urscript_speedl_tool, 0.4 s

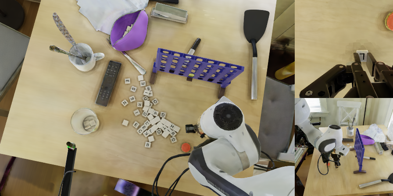R 196 1016 57, 1 100 -3, -100 0 -6, 17. Camera 1051, 1 99 17, 100 -1 0

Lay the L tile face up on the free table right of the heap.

speedl(in_tool([0.000, 0.001, 0.019, 0.00, -0.01, 0.00]), a=5)
rq_move(255)
